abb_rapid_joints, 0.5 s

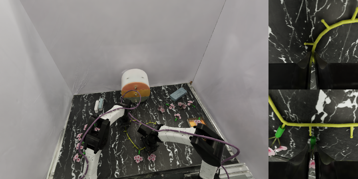R joints 50 104 62 -37 -3 31, 186 -38 20, 8 17 -98, 35 -93 -13, 9. L joints -27 127 95 -52 -4 -28, 367 108 14, 14 0 -99, 1 -100 1, 5. Camera -93 58 892, 69 -4 -72, -8 -100 -3
T_ROB_R: MoveAbsJ [50.1,104.2,62.3,-37.1,-3.2,30.9], vmax, fine, tool0;
T_ROB_R: g_MoveTo 8.9;
T_ROB_L: MoveAbsJ [-26.8,126.6,95.0,-51.6,-3.9,-27.9], vmax, fine, tool0;
T_ROB_L: g_MoveTo 4.6;

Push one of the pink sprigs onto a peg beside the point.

T_ROB_R: MoveAbsJ [50.2,104.2,63.1,-36.8,-2.7,31.0], vmax, fine, tool0;
T_ROB_R: g_MoveTo 0.0;
T_ROB_L: g_MoveTo 0.0;
